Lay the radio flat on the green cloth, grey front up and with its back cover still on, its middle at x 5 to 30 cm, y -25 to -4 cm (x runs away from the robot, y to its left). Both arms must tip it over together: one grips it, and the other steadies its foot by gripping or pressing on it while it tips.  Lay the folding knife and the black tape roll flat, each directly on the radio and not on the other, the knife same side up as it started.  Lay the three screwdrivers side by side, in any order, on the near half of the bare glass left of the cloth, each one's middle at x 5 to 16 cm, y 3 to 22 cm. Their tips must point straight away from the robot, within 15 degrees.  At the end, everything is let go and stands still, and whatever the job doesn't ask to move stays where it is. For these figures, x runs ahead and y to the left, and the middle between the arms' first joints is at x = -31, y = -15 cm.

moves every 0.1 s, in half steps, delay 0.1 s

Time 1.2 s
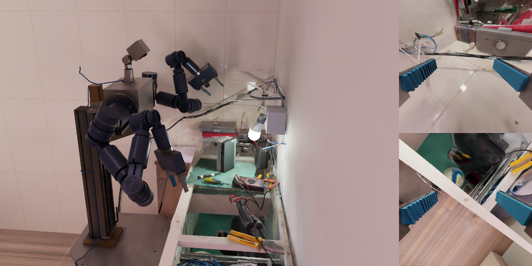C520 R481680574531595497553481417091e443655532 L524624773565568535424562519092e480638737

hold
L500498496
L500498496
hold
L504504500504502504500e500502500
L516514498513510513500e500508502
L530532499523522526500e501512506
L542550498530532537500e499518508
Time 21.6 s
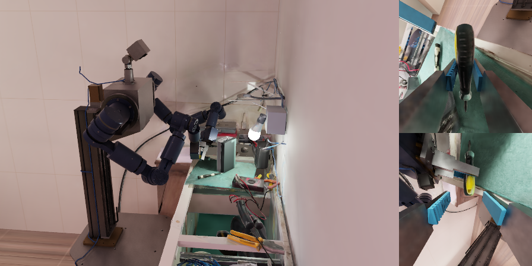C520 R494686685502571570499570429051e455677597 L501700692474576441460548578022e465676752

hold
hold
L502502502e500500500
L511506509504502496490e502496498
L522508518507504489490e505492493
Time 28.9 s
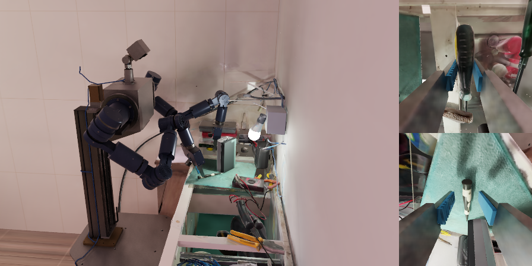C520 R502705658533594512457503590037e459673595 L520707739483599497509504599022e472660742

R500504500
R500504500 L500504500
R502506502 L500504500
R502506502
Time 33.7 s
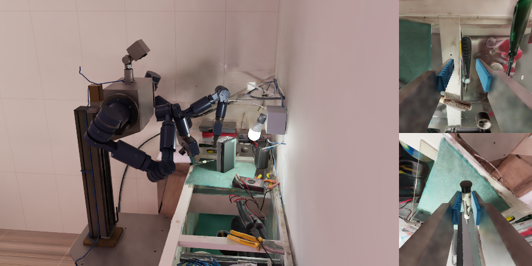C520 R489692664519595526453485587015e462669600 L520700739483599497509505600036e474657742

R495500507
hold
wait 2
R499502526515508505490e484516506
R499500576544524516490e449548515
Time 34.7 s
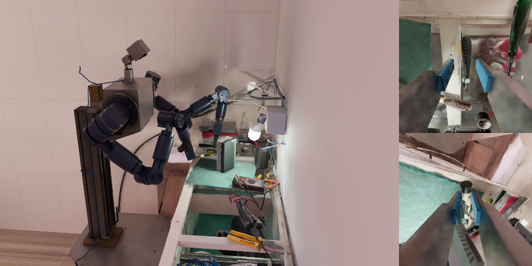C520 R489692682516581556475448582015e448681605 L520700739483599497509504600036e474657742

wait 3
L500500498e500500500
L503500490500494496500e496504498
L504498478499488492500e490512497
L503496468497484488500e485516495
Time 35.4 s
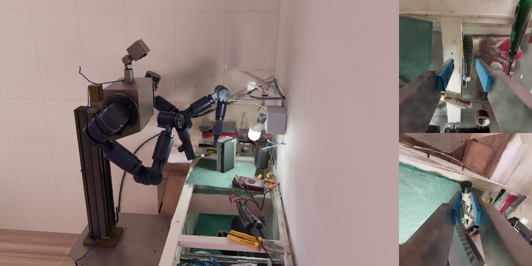C520 R489691683516581557476447581015e448682605 L521699737487599496504504600036e473658742

L500496458495482486500e479520492
L497492446492480485500e475522492
L492488436490480483500e471524493
L485486431488480483500e469526491
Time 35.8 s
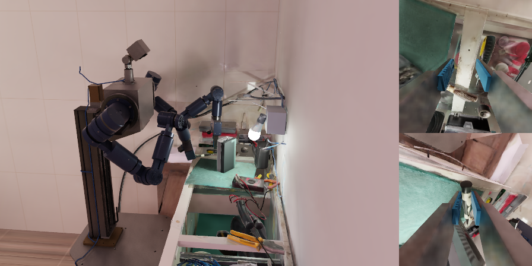C520 R489691683516581557476447581015e448682605 L521698727497600491491509599036e469662740

L479484426487482485500e469526491
L470480421483484488500e467524493
L462478417481486488500e467524493
L454476418481488490500e465524493
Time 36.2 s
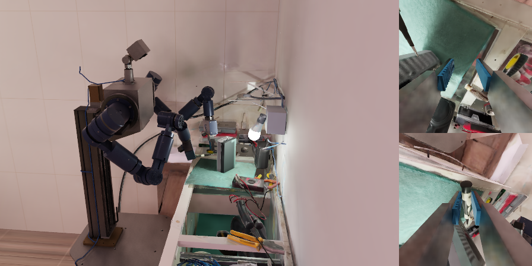C520 R489691683516581557476447581015e448682605 L516693711511597480478522595036e462667739

L446476425481490494500e469520495
L445478431482494498500e472518497
L446480441482496498500e474514497
L453484452486498499500e478514498
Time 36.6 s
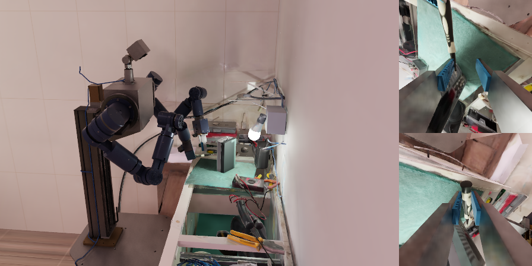C520 R489691683516581557476447581015e448682605 L504688695517593467472536589035e456672738

L462490465490500501500e486508497
L478492480e490504499
L491498493e496502498
hold
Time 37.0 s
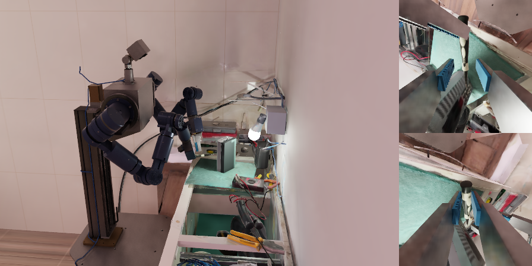C520 R489691683516581557476447581015e448682605 L498686689518591462472542586035e452673737

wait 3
L500506496500498500500
L499510494498496502500
L498510496
L498508496500496502500e512510517
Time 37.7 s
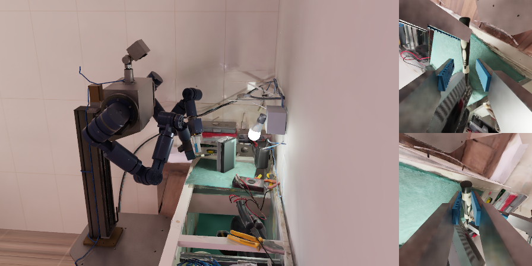C520 R489691683516581557476447581015e448682605 L498687688517590461470543585035e452674738

L500508496e518510520
L502508498
L502508498
L500506496
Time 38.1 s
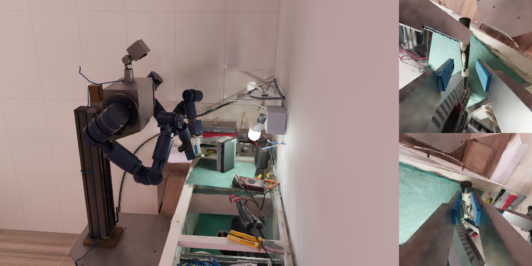C520 R489691683516581557476447581015e448682605 L497689687517591462468542585035e453676740

L500506496e513506515
L500506498e518506518
L502504500
L502504498
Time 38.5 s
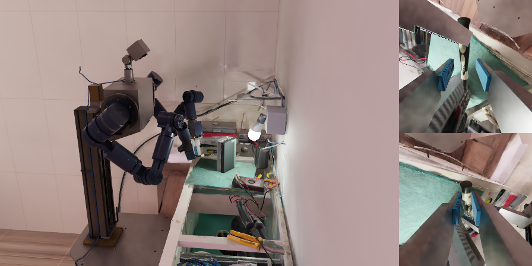C520 R489691683516581557476447581015e448682605 L497691686517591462468542585035e455677742

L502504498
L500504498e513504515
L500504498e518504516
L502504500
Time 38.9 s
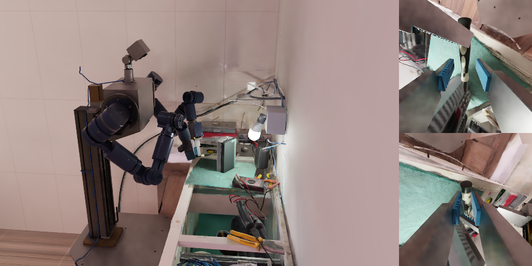C520 R489691683516581557476447581015e448682605 L497691686517591462468542585035e456677743

L502504500
L500504498
L500504498
L502504498e513502515
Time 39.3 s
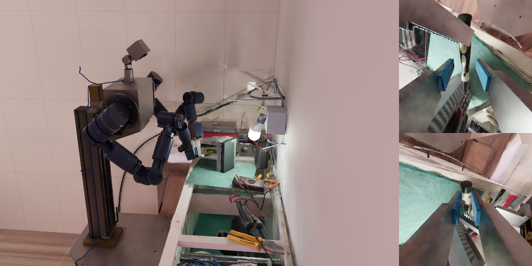C520 R489691683516581557476447581015e448682605 L498692685518591462468542585035e457677744

L502504498e518502516
hold
hold
hold
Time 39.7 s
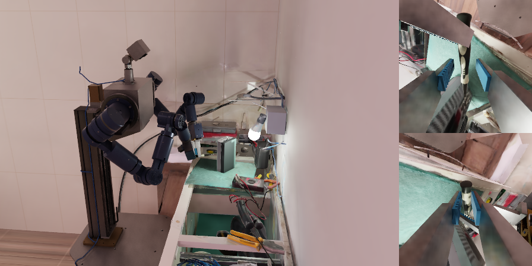C520 R489691683516581557476447581015e448682605 L498693685517591462468542585035e458678746

hold
L500500500500498500464
L500500500500498500464
L500500500500500500483
L500500500500500500488
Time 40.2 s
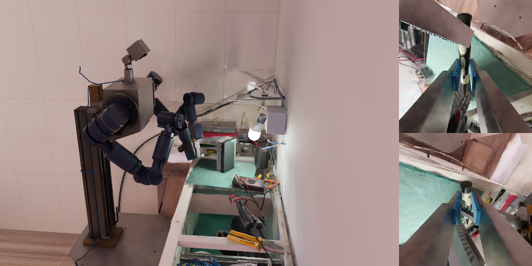C520 R489691683516581557476447581015e448682605 L497693685517591462468542585013e458678746

L500500500500500500488
L500500500500500500488
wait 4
R500502500500500502527
R500500500500500500527
R500500500500500500516
hold
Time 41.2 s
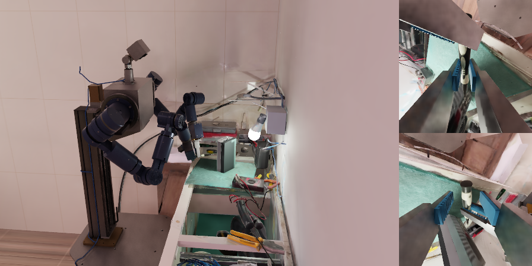C520 R489691682516580557476447581041e448682605 L497693685517591462468542585013e458678746

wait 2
R500492496
R497482492
R497480488
R497480488
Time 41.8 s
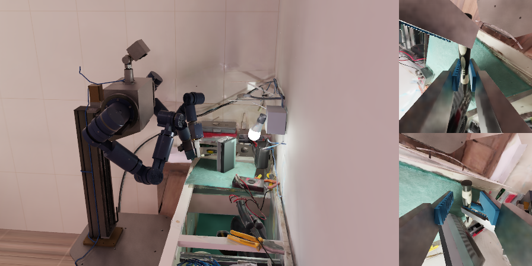C520 R489690681516581557476447582041e449681605 L498693685517591462468542585013e458678746

R497482490e521488486
R497480492e523486484
R499480488
R497482488
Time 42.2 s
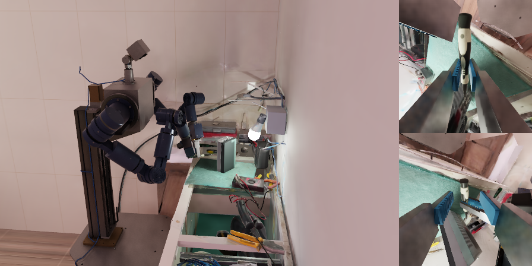C520 R488685679516581557476447581041e452679604 L498693685517591462468542585013e458678746

R497482490
R497480490
R499488494e513490491
Re509494489
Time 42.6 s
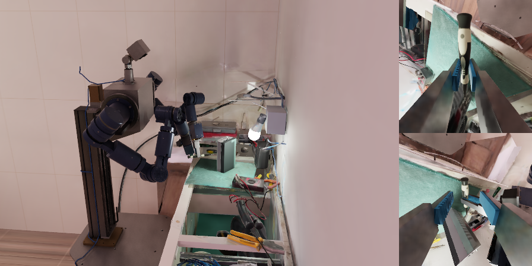C520 R487681677516580557476447581041e454677603 L498693685517591462468542585013e458678746

hold
hold
hold
L509502513506504497490e502498500
L530508541519510490490e512490497
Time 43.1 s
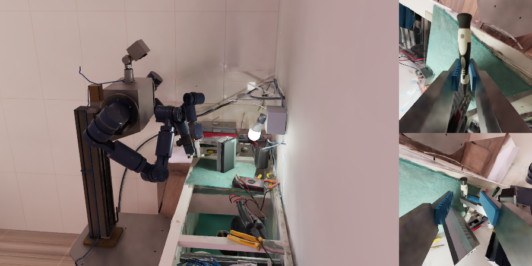C520 R488681677516581557476447581041e455677603 L498693686517591462468542585013e459678746

L542508560529514487490e518486496
L533504549523512492490e516486494
L514500521510504497490e506494497
hold
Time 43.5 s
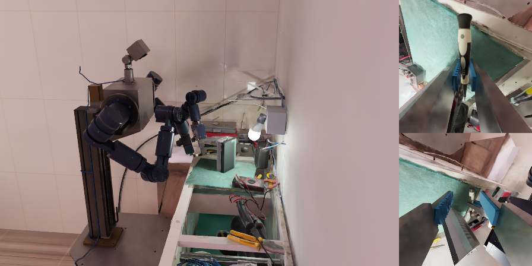C520 R488681677516581557476447581041e455677603 L505694695521594475479529593013e461676746

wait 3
L502500502e500500500
L511500511502502500490e502498500
L524498522504504498490e502496500
L533496533506504495490e502496500
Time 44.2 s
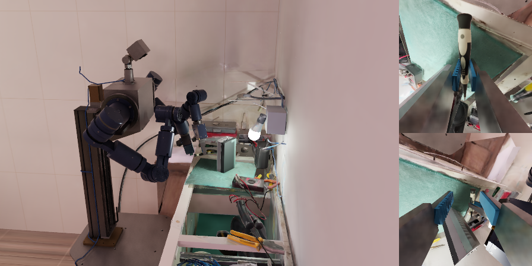C520 R488681677516580557476447581041e455677603 L507694697522595476480528594013e461675745

L538498542508504495490e502496500
L543500554508506495490e504496500
L544502564510508497490e504494502
L541506572512508499490e506494499
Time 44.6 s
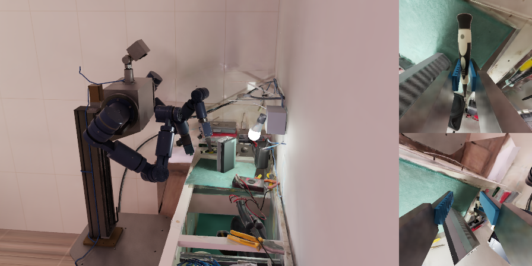C520 R488681677516580557476447581041e455677603 L516693707524595481487523596013e462674745

L538508577514508501490e506494499
L530514581514510503490e506492501
L524516584513510505490e506494501
L516518583513510509490e508494501
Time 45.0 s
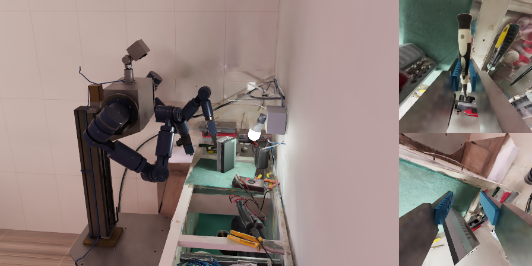C520 R488681677516581557476447581041e455677603 L523696724522597489495512599013e464672745

L508520580513510511490e508494501
L501520574511510511490e504496502
L494520567509510511490e504496502
L492518557507508509490e504498504
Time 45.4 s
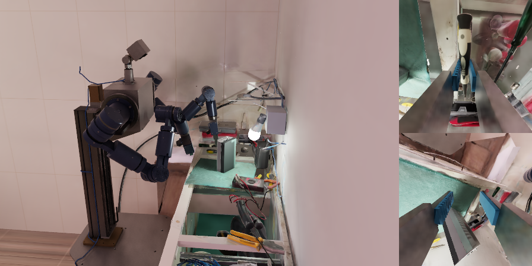C520 R488681677516581557476447581041e455677603 L524700741514599497503503600013e465671746

L491516547505508510490e502498504
L493512535503506508490e502498502
L496506518e502498500
L497502506e500500500
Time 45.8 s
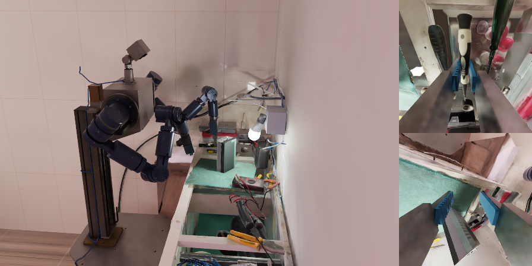C520 R488681677516581557476447581041e455677603 L523703750508600499508500600013e466671746

hold
hold
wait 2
L500506500
L500510500
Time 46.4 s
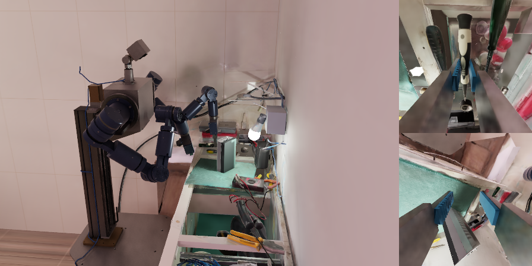C520 R488681677516581557476447581041e455677603 L523703751508600499508500600013e466671746

L500512500
L500510500
L500508500
L500508500
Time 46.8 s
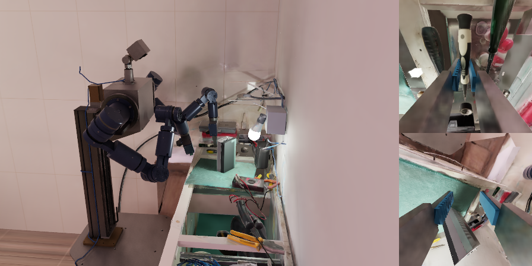C520 R488681677516581557476447581041e455677603 L522705751507600500508500600013e465671746

L500506500
L500506500e495496490
L500506500e495496490
L500506500
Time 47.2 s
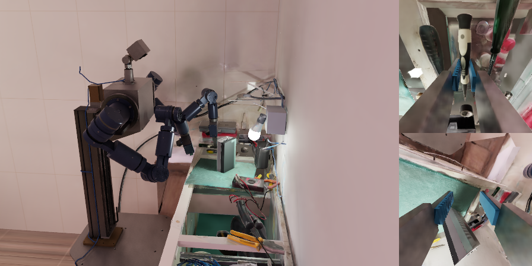C520 R488681677516581557476447581041e455677603 L522706751507600499508500600013e464672745

L500504500
L500504500
L500504502
L500504500
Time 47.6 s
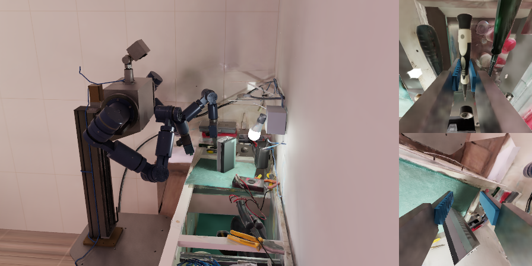C520 R488681677516581557476447581041e455677603 L522708751507600499508500600013e463672745

L500506500
L500506500
L500504500
L500504500
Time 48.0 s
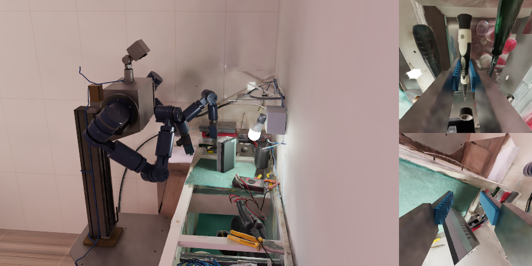C520 R488681677516581557476447581041e455677603 L522708751507600500508500600013e463672745

L500504500
L500504500
hold
hold
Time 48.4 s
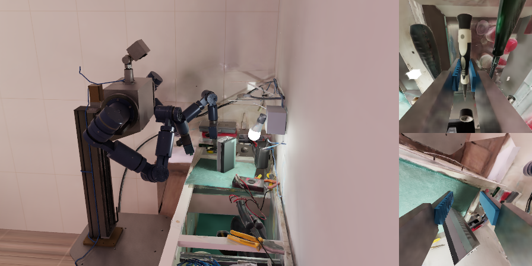C520 R488681677516581557476447581041e455677603 L522709751507600500509500600013e462673745

hold
hold
L500500500500500500514
L500500500500500500513
L500500500500500500505
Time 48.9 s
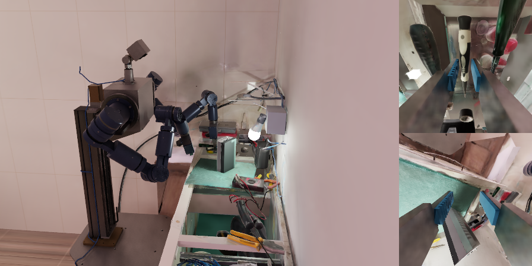C520 R488681677516581557476447581041e455677603 L522709751507600500509500600023e462673745

hold
hold
hold
hold
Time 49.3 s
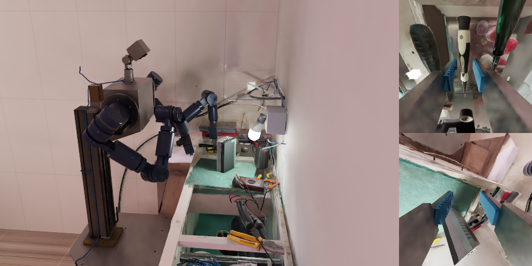C520 R488681677516581557476447581041e455677603 L522709751507600500509500600026e462672745

hold
L500490500
L500480500
L500478500
L500478500
L502476500
L502476500
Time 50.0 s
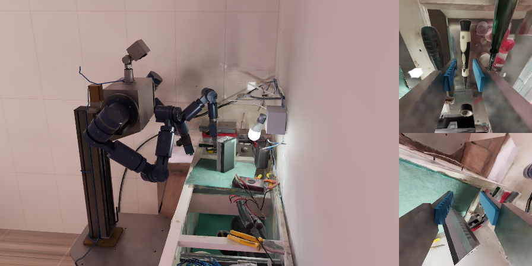C520 R488681677516581557476447581041e455677603 L522705751507600499508500600026e464671745

L500486502
hold
hold
hold
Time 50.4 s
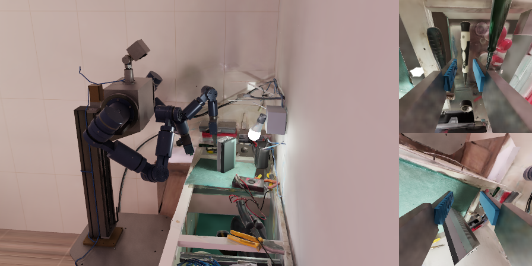C520 R488681677516581557476447581041e455676602 L522703751507600499508500600026e466670745

R506498501500498496500e504496500
R522490504497492488500e514488499
R545480506494486480500e526476499
R565470506491482471500e534466499
R579460506489478465500e540456496
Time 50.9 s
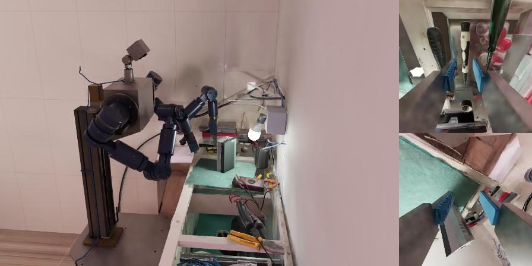C520 R494678678520580556463453580041e459673602 L522703751507600499508500600026e466670745

R587452506486476461500e542450496
R589446503486476459500e540448496
R587442502484478461500e536446497
R578442500484480463500e532448499
